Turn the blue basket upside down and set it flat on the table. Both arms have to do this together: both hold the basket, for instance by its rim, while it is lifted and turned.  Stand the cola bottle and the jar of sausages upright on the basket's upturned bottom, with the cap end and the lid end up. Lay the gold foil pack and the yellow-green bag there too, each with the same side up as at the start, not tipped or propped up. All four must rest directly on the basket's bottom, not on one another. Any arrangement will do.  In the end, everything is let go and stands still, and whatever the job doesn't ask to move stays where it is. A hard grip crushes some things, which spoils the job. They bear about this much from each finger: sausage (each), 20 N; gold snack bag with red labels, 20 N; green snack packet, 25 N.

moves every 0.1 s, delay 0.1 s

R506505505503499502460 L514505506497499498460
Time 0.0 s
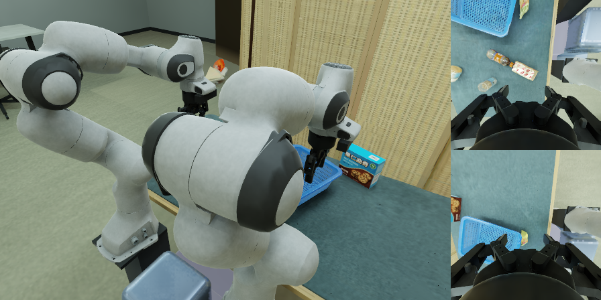C534 R570638421502600500442501419085e500554325 L472640494499600498440498420085e400554403

R511511510507497505460 L527510512493497495460
R520520518512493508460 L548519522488493492460
R524525523515491510468 L558523527485491491467
R527528527518487510478 L566526529482487491476
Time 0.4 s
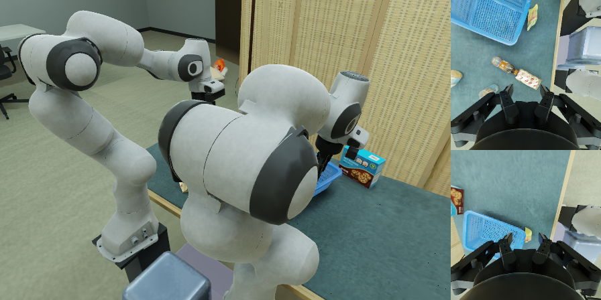C534 R576643426493599513448507415057e507552328 L486645499508599486445493417060e410549417

R528530527520483510488 L567526529480484491485
R526529527522482508500 L564526528478482493494
R524528526522482506500 L561525525478481494500
R514516517514490503500 L535513514487489497500
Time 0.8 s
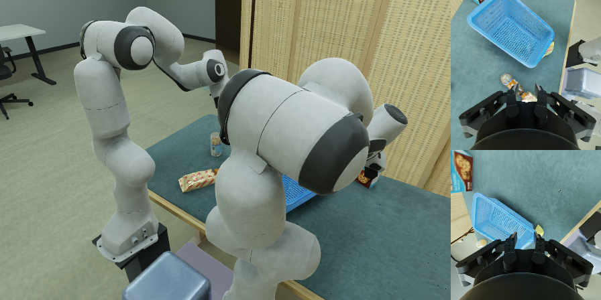C534 R586656436475590537468528409040e524547339 L512657510525589462466471410040e433548444

R512515515513490502500 L531513512487489499500
R506508511511491500500 L517504504490492500500
R512517512514489501500 L532518514485489499500
R509513509510491500500 L521513509490491500500
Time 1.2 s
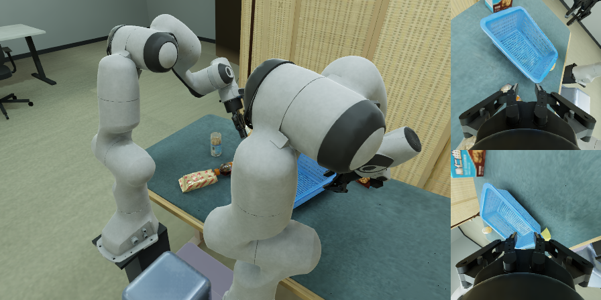C534 R591662441466581548481544412040e533547349 L525663515534580451480455413040e445554457

R511516514515490500500 L527515511485489501500
R507511509511491498500 L516507505490492502500
R511518513517488498500 L526516510485490501500
R511522516522483494500 L531522510478483506500
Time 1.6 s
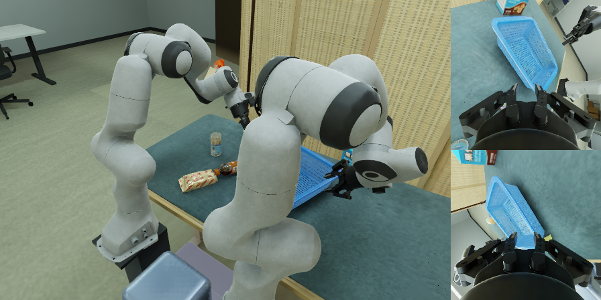C534 R594668445460572557495560420040e539549365 L534669518540571442493439421040e453562468

R514529519528482493500 L536526512473481507500
R512530513524484491500 L529525510477485509500
R507520513521487491500 L522516506480487509500
R504511509514491492500 L514509503486491508500
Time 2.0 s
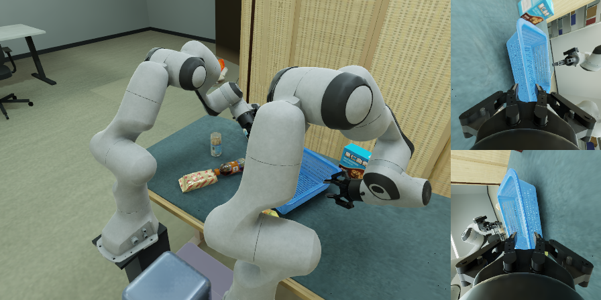C534 R598679451451555568520583448040e548557386 L546679521549554432520417448040e461576480

R502509506510494495500 L510509503490493506500
R501506503504497497500 L505504501495497503500
R501502502 L502500501
R501499500
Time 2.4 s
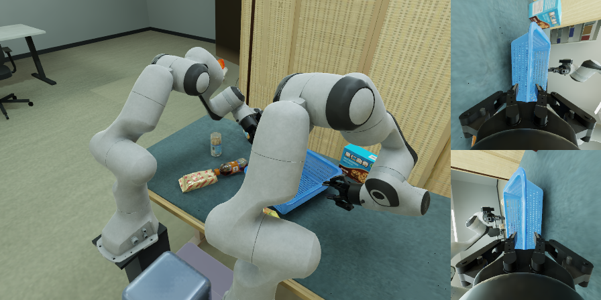C534 R598682453449550570529587460040e552561391 L549682521551550429529413460040e464582484

hold
hold
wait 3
R495504506 L505505492
R490509513 L509509483
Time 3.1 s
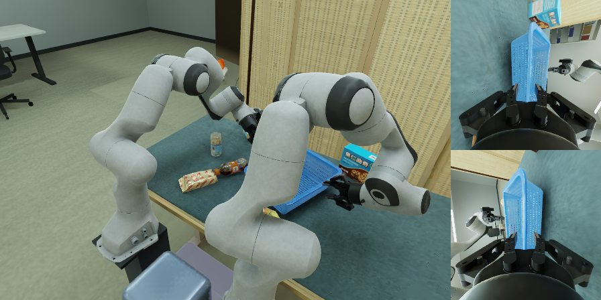C534 R598682453449550570530587459040e551561391 L549682521551549429529413460040e464582484

R486513519 L514514479
R487515520 L514513481
R492511514 L510508489
R496507509 L506506493
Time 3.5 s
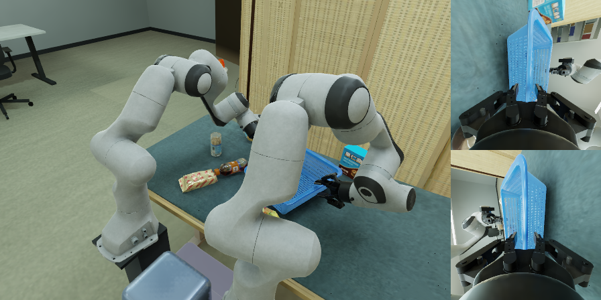C534 R593686460449550570530586459040e551563394 L554687513550549429529413460040e466582482

R500502504 L503503498
R501501502
hold
hold
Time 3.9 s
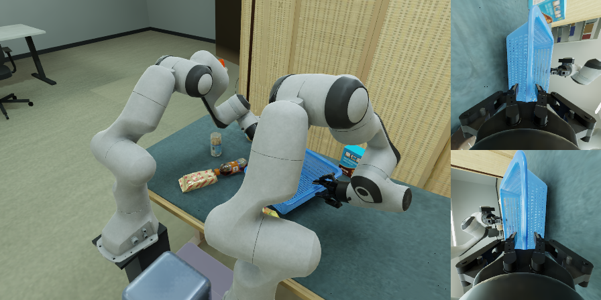C534 R592687461449550570530586459040e550563395 L555688512550549429529413460040e467582482

hold
hold
hold
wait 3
R500500501500499500460 L499499500501499500460
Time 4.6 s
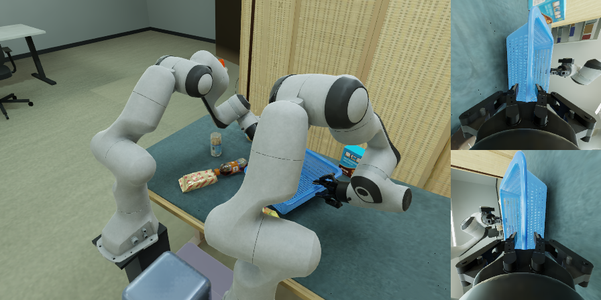C534 R592688462450550570530586459040e551564395 L555688512551549429529413460040e467582482

R500499501500499500460 L499499500501499500460
R500499500500499500463 L499498499500500500463
R500499499500500501473 L500499499500500500472
R500496499500500500483 L500496500500500500481
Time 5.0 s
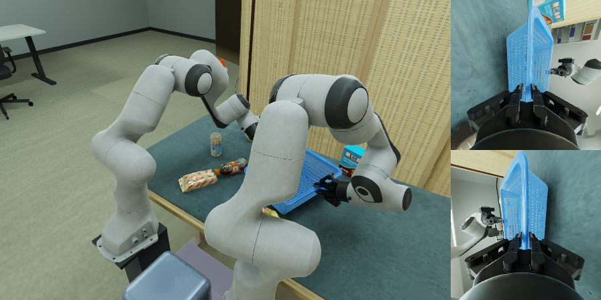C534 R592687462449550570530587460015e551564395 L555687512551550430529413460016e466581481

R500494498500500500488 L499494501500499501488
R502484498497499503488 L500484500498499504488
R505476497495499506488 L501476499495498507488
R510472496491497512490 L504472496491497512490
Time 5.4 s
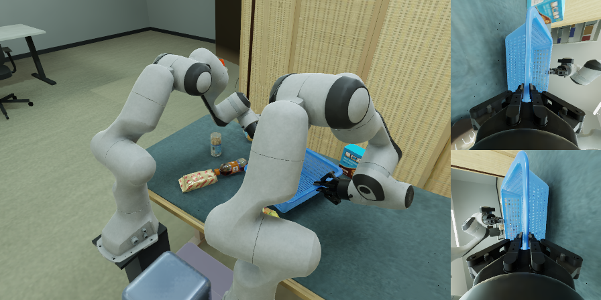C534 R592683462447550569527587458013e551563394 L556684511550549429532413463012e466580480

R512474494489497517490 L504474493487496516490
R516472493486496523490 L506472490481495519490
R517468492485496527490 L507468489477494521490
R519467493485496528490 L508468489475492520490
